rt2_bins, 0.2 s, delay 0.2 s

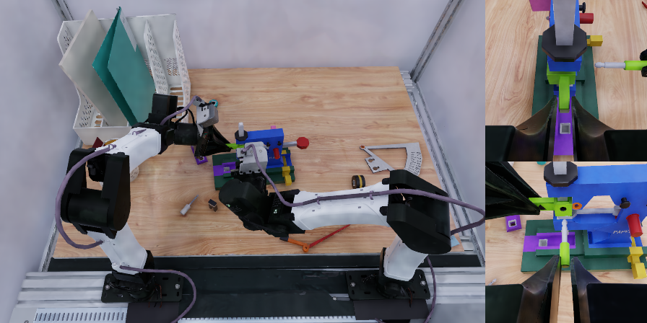R 254 44 157, 96 10 -25, 10 -99 -1, 9. L 339 94 146, 9 -96 -27, -99 -10 1, 10. Camera -200 51 920, 53 0 -85, -1 -100 -1

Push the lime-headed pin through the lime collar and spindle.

0 132 127 128 127 128 126 255 128 128 128 128 128 128 255
